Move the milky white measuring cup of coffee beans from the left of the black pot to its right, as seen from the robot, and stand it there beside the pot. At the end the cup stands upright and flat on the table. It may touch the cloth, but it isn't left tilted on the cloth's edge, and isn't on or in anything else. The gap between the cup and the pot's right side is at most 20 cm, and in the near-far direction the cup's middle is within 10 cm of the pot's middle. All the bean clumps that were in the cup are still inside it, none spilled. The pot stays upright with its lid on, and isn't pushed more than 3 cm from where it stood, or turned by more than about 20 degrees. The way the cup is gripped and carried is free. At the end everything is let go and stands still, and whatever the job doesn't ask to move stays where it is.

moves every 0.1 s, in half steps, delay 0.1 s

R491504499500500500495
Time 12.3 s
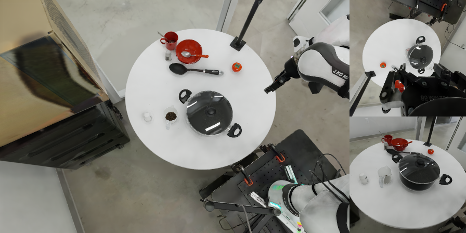C574 R596699338474596491433475430083e634593233

R479508499501502498495
R457518496501502498492
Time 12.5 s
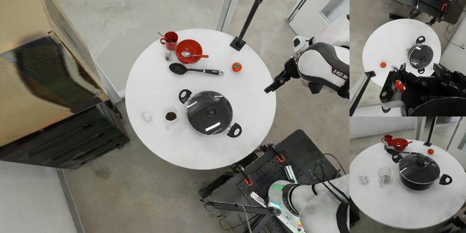C574 R596699337474596490433475430078e634593233

R436528497502504497500
R409540494502508494493
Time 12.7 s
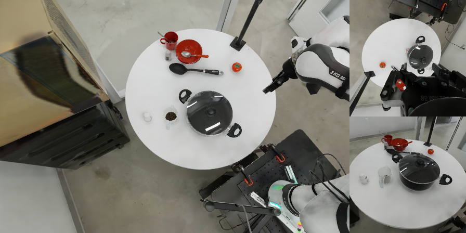C574 R593700337475596491433476430074e633593234

R388550492503512492500
R365560492502514489493
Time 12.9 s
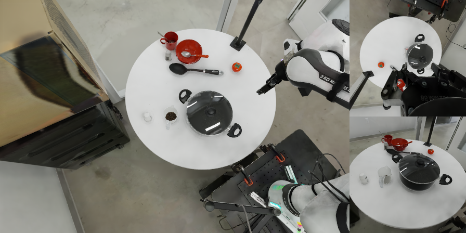C574 R586703336477597492431478431070e631593235

R352566490503518488500
R345572490504520486493
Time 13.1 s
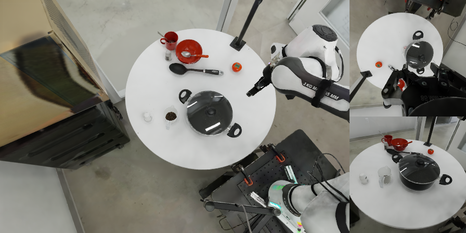C574 R575707335480598493429481433066e627593238

R341574492505522484500
R342574494505522482493
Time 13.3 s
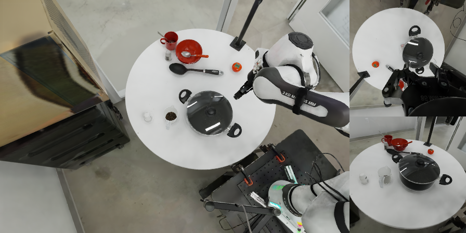C574 R563713333483598495425484436062e622594241

R344572499506522480500
R344572506507522478493
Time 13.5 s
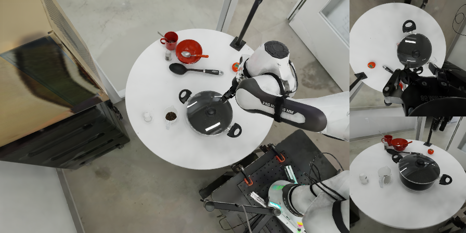C574 R552718331487599497421487440057e615595245

R343572508507522478500
R341574510507522478493
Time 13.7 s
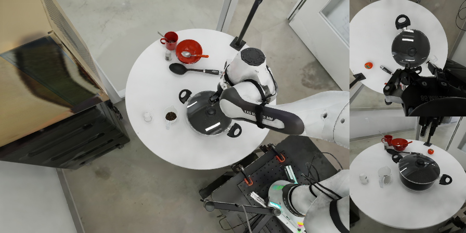C574 R540723330491600499418492443053e608598249

R340576511507522478500
R340580511506520480493
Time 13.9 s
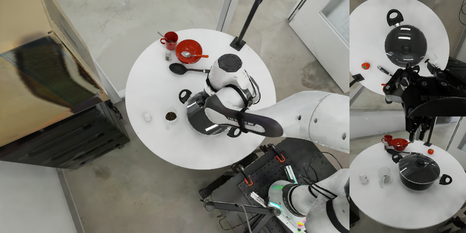C574 R529728329496600500415497447049e600601253

R340584511506520480500
R344590509505518482493
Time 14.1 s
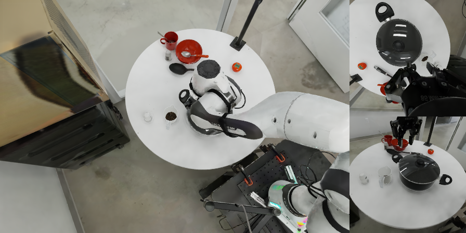C574 R517734328499600502413500451045e591607256

R349596510505516482500
R363600509503512485500
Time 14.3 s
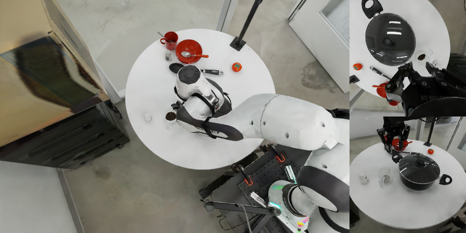C574 R506740327502600503411503454041e583613259

R379600510503508488500
R403592514502506489500
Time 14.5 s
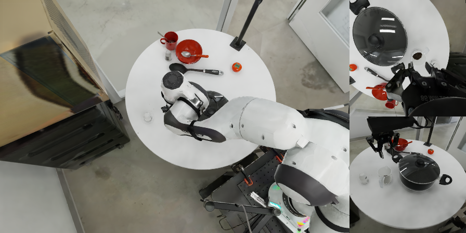C574 R497747326505600503410505456041e575621261

R420584513503504492500
R439568513502504494500
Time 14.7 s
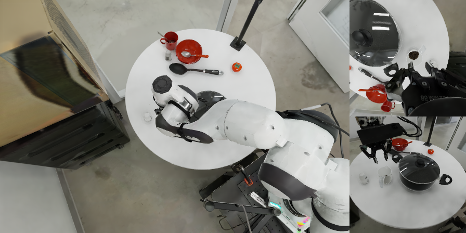C574 R491754326506600503410507457041e570627263

R453554510
R469538508
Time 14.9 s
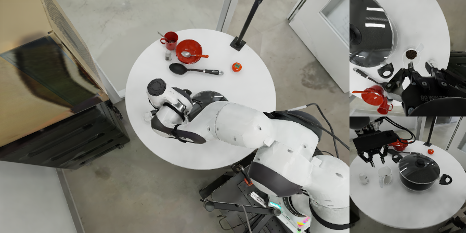C574 R487759327506600504410507457041e566632264

R477524506
R485512505
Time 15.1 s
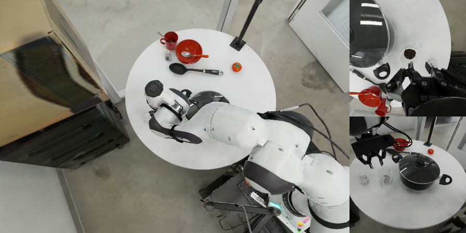C574 R486762328506600504410507457041e565635264

R492504502
R496500500
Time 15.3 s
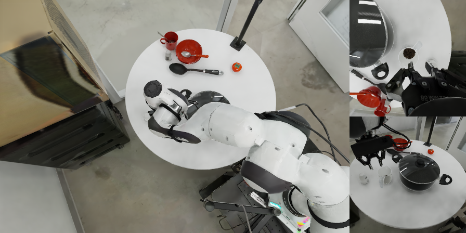C574 R485762328506600504410507457041e564636265

hold
hold
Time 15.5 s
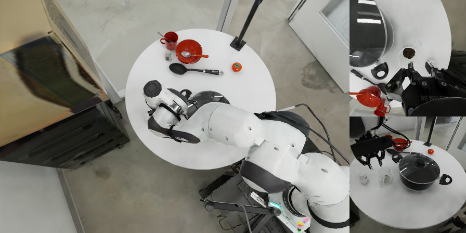C574 R485762328506600504410507457041e564637265

hold
hold
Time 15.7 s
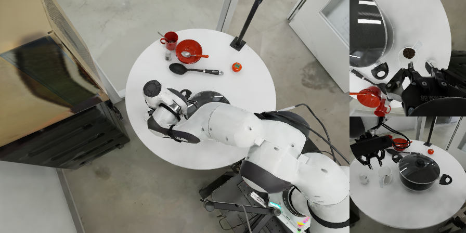C574 R485762328507600503410508458041e564637265

hold
hold
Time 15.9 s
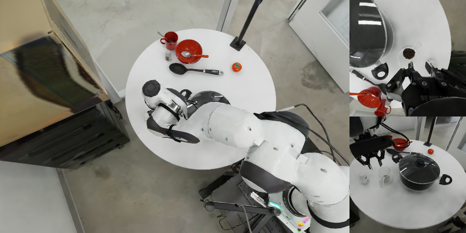C574 R485762327508600503410508458041e564637265

hold
hold
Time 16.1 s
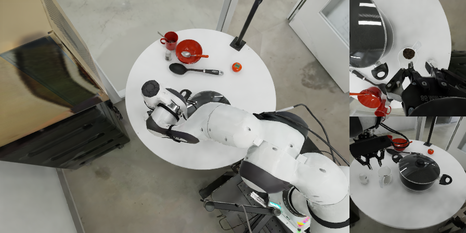C574 R484762328508600503410509458041e564637265

hold
hold
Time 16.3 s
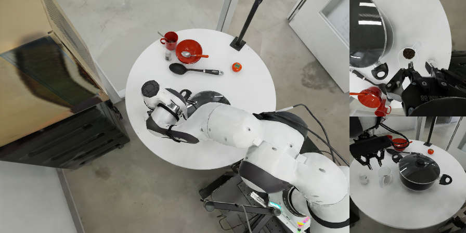C574 R485762328508600504410509458041e564637265

hold
R501508498
R499516497
R500534496
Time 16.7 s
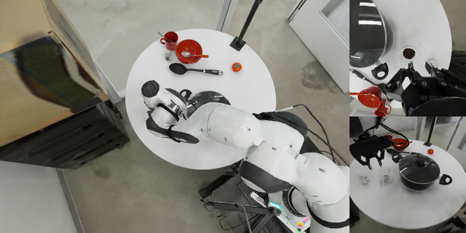C574 R485763328508600504410509458041e564638265

R500548493
R497562493
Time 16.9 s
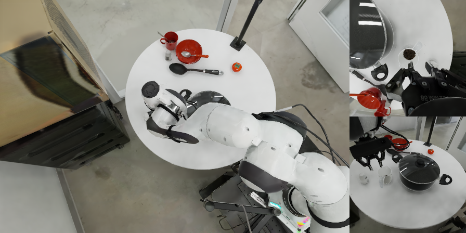C574 R486765327509600503410510458041e563639265

R495572497
R493568500
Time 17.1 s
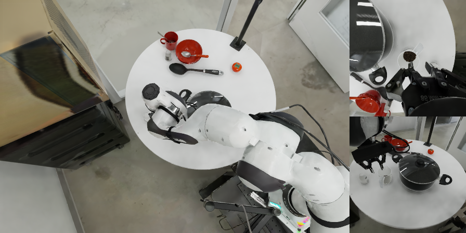C574 R486770326510599503410510458041e562641265

R492560505
R490546505
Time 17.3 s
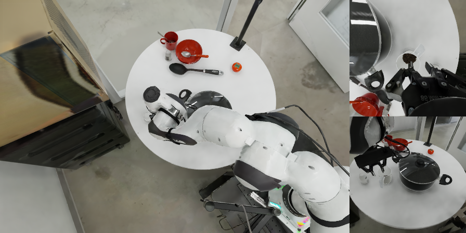C574 R487775326510599503410511458041e561644266

R488534507
R488522507
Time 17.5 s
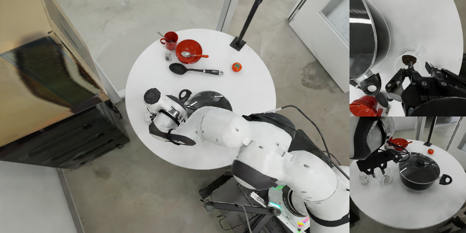C574 R487778326510599503410511458041e560646266

R490514505
R491508506
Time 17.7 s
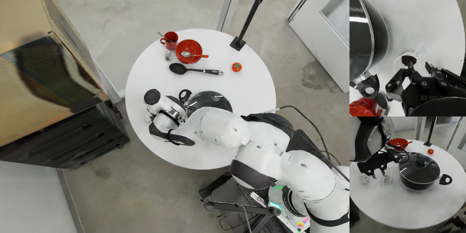C574 R486779326510599503410511458041e560647266

R491504506
R492504505
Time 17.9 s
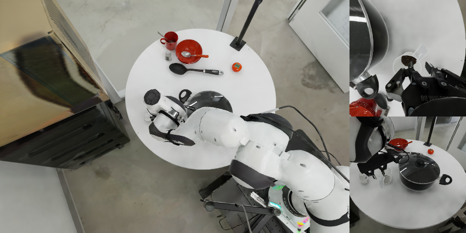C574 R486779326510599503410511458041e560647266

R492504505
R492504505501500506460
R495504504500500504460
